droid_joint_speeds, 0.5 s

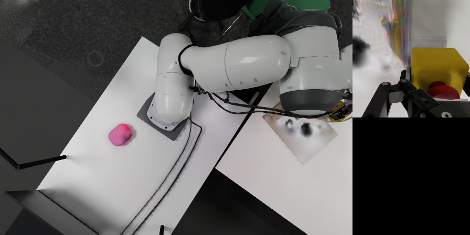R joints -59 47 -1 -91 -11 143 55, 634 351 33, 17 -5 -98, 29 96 0, 71. Camera 89 -130 954, -4 6 -100, 83 56 0

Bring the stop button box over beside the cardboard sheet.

[0.03, 0.00, -0.04, 0.00, 0.05, 0.00, -0.03, 0.65]
